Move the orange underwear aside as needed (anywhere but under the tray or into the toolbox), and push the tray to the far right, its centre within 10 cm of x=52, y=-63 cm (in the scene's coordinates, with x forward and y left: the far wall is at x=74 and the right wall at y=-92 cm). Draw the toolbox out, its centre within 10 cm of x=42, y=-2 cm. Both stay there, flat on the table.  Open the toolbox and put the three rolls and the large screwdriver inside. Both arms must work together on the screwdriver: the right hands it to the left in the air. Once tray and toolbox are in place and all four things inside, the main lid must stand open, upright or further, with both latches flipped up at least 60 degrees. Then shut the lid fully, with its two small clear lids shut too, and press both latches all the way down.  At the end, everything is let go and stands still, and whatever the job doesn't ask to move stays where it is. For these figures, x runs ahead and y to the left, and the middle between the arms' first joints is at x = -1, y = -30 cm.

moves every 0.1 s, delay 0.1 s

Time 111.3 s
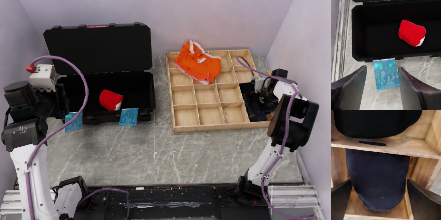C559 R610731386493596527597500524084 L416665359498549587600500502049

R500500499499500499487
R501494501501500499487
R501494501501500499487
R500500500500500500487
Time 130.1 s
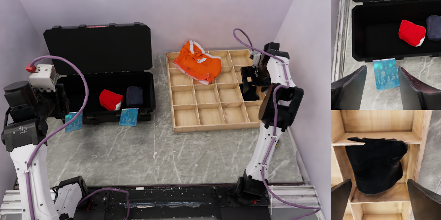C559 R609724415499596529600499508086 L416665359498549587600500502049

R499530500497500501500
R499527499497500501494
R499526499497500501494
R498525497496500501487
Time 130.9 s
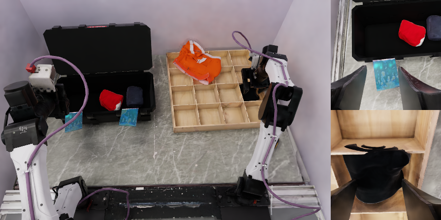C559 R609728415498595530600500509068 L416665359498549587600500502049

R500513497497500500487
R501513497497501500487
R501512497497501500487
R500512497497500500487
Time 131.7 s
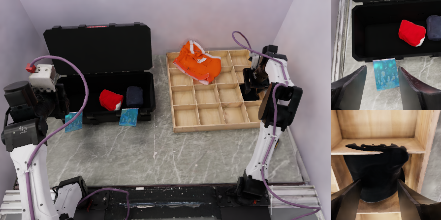C559 R609728415498595530600500509054 L416665359498549587600500502049

R500514497497500500487
R500514497497500500487
R500515497497500501487
R500515498497500501487
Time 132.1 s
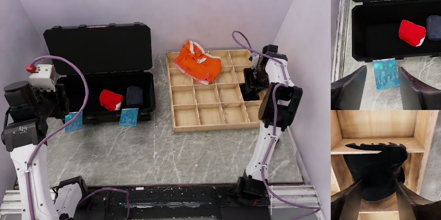C559 R609728415498595530600499508049 L416665359498549587600500502049

R500516498497500501487
R499516498497500501487
R499517498497500501487
R499517498497500501487
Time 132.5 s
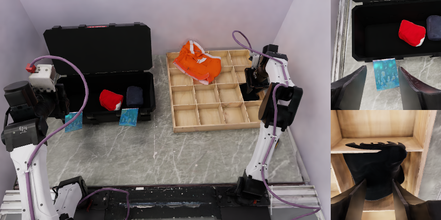C559 R609727415499595530600499508039 L416665359498549587600500502049

R498517498497500501487
R498518498497500501487
R498518498497500501487
R498519498497500502487
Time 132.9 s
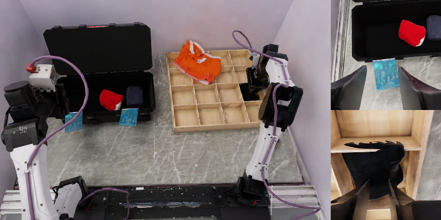C559 R609727415500595530600498508027 L416665359498549587600500502049

R498519498497500502487
R497520498497500502488
R496520498497500502489
R496520498497500503491
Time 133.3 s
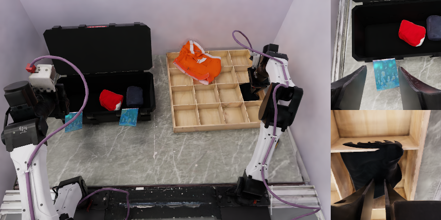C559 R610726415501595530600497508015 L416665359498549587600500502049

R496520498497500503492
R495521498496499504494
R494521498496499504495
R494521497496499504500
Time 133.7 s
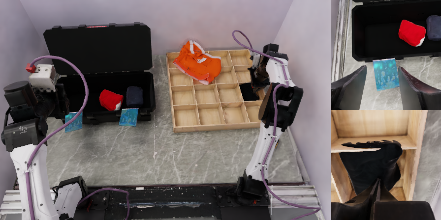C559 R610726415502595530600496507001 L416665359498549587600500502049

R494521497496499504500
R494521497496499504500
R494521497496499504500
R494521497496499504504
R494521497496499504500
R494521497496499504500
R494521497496499504500
R494507497496499504500
R494494497496499504500
R494477497497499504500
R494461497498499503500
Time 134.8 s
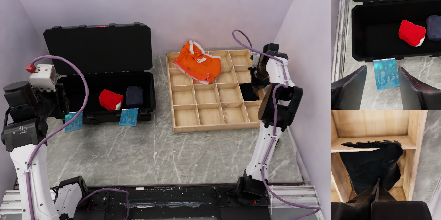C559 R610726415501596529600496508000 L416665359498549587600500502049

R494441498501499503500
R494423497504499502500
R494436494503500502500
R493458489
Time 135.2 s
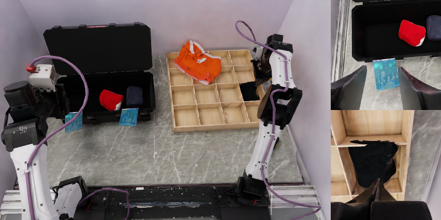C559 R611713418501595532600496508000 L416665359498549587600500502049

R492483485496500503500
R492490486496500503500
R494488492
R495484495
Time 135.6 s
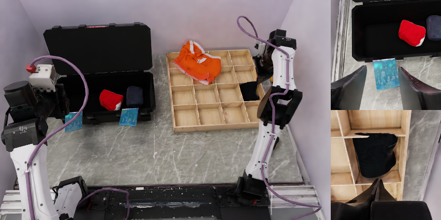C559 R610710416500596529600497508000 L416665359498549587600500502049

R496483497
R497485499503500501500
R498488500
R499490500
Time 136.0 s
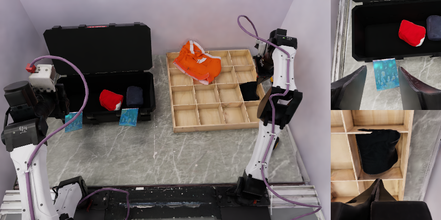C559 R609708415499596528600499508000 L416665359498549587600500502049

R500490500
R500491501
R501491501503500499500
R500492501
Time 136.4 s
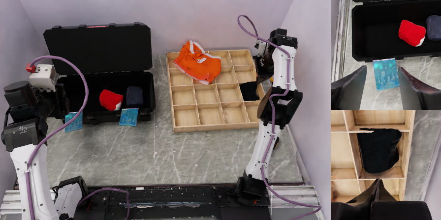C559 R609707415498596528600499508000 L416665359498549587600500502049

R501496501
hold
R501506501
R500507501
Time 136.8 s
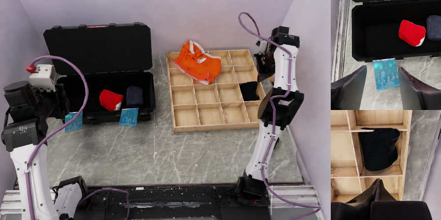C559 R609704415499595531600498508000 L416665359498549587600500502049

R500507501
R500505501
R501503501
R501503501
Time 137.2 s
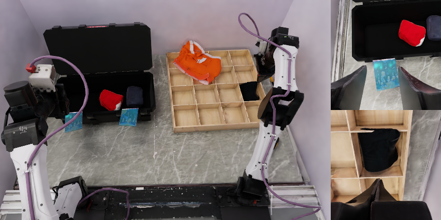C559 R609705415499595531600498508000 L416665359498549587600500502049

R501503501
R500503500
R500503500
R500503500
R501503499
R500503499
R500514500498500500540
R500525500497500501540
R500534500497500501540
R501534503498501500540
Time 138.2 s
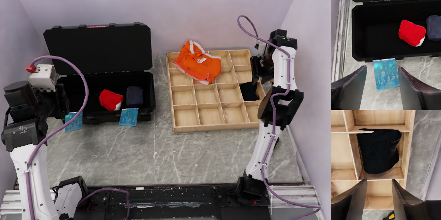C559 R609710414498596528600499508041 L416665359498549587600500502049

R500532506500500500540
R501529508502501500531
R502521507502501500509
R502512506
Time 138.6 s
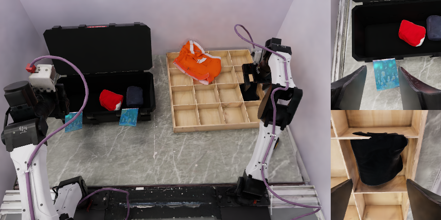C559 R609721414497597525600501508085 L416665359498549587600500502049

R501502507
R501501505
R500501502
hold
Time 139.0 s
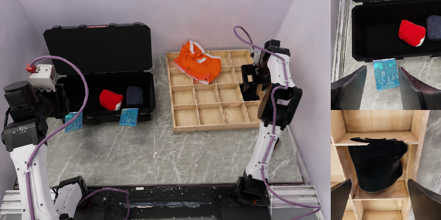C559 R609722415498596527600500508087 L416665359498549587600500502049

hold
hold
hold
R499504500
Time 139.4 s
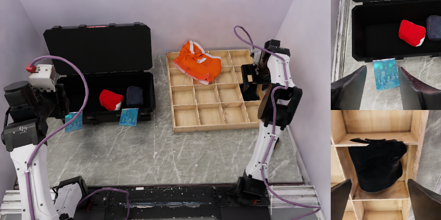C559 R609722415498596527600500507087 L416665359498549587600500502049

R498507501
R498513501
R498518500
R498521499
R499520500
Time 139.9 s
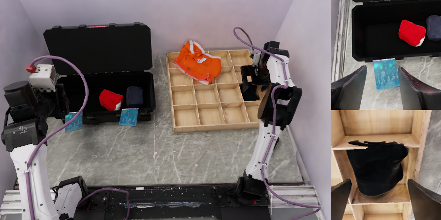C559 R609725415498596527600500507087 L416665359498549587600500502049

R499519501
R499518502
R499519502
R499519501
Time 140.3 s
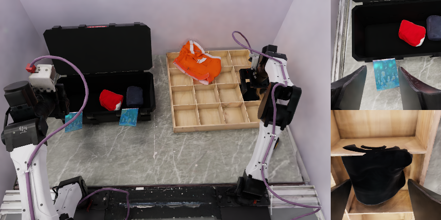C559 R609729415498596527600500507087 L416665359498549587600500502049

R499515501
R499512500
R499509500
R499509500
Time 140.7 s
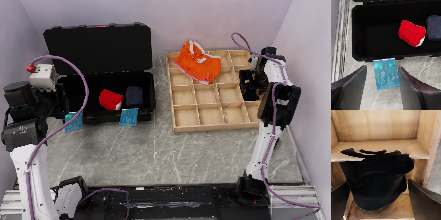C559 R609731415498596527600500507086 L416665359498549587600500502049

R499509500
R499509500
R499509500
R499509500
R499508500
R499508499
R499508499
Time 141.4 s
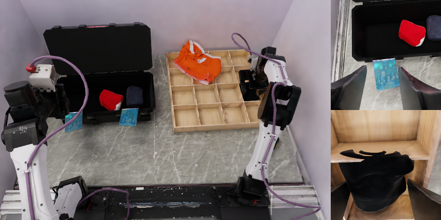C559 R609731416498596528600500507086 L416665359498549587600500502049

R499508499
R499508499
R499508499
R499508499
R499508499
R499508499
R499507499
R499508499498499500492
R499508499498499500492
R499507499498499500484
R500505498499499500484
R500504498499499500484
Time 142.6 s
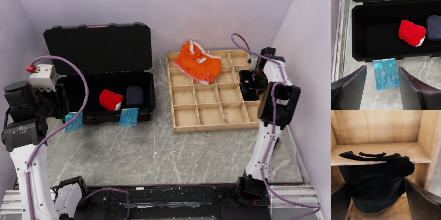C559 R609732416498596528600500507077 L416665359498549587600500502049

R500500500500500500484
R500500500500500500492
R500500500500500500492
R500500500500500500492
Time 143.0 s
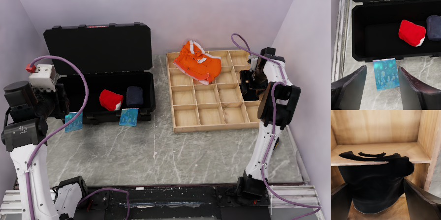C559 R609733416498596528600500507075 L416665359498549587600500502049

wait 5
R500494499
R500488498
R500477498
R500466497
R500451497
R500438497
R500425495504500499490
